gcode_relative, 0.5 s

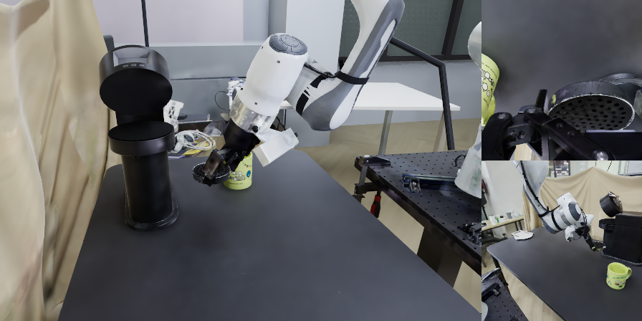R 644 -103 115, 34 -32 -88, 69 73 0, 83. Camera 719 602 460, -16 -90 -39, -98 17 0

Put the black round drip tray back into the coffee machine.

G91 G1 X30.9 Y50.8 Z-12.4 A0.0 B0.2 C2.4 S43.9
